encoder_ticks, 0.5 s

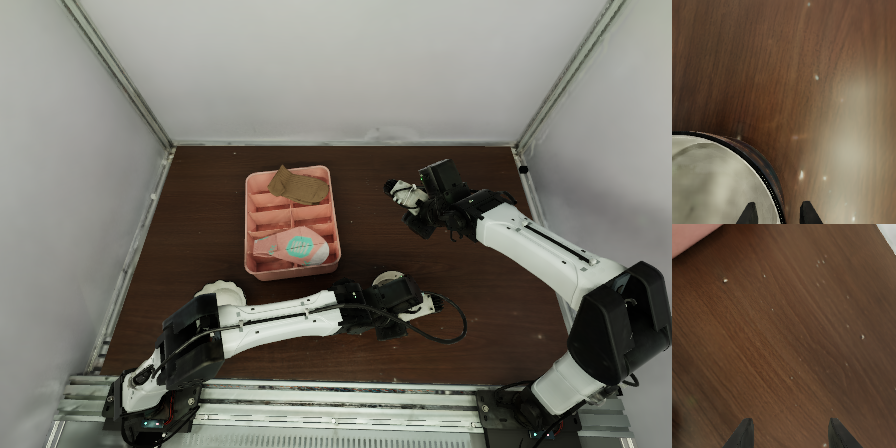R joints 29 105 79 -32 0 -29, 411 -176 133, 48 26 -84, 77 -58 27, 45. L joints -71 134 107 -32 1 10, 182 -148 62, 15 -51 -85, -98 -17 -7, 25. Camera 2 -19 820, 48 3 -88, 2 -100 -2
2375,3239,2952,1689,2047,1722,45,1239,3569,3268,1686,2062,2162,25

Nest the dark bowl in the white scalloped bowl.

2375,3239,2952,1688,2047,1722,46,1239,3569,3252,1703,2061,2162,5
